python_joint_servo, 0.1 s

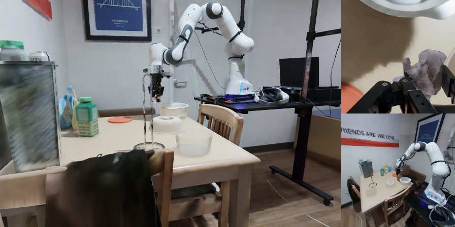R joints 1 38 1 -111 0 149 -20, 619 25 138, 0 1 -100, -36 93 0, 39. Camera 985 1309 328, -33 -92 -20, -94 34 0
arm.servo_j([0.020, 0.657, 0.017, -1.933, -0.006, 2.594, -0.356])
arm.gripper.move(0.039)

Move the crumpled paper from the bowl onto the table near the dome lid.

arm.servo_j([0.049, 0.831, 0.014, -1.724, -0.010, 2.558, -0.325])
arm.gripper.move(0.000)
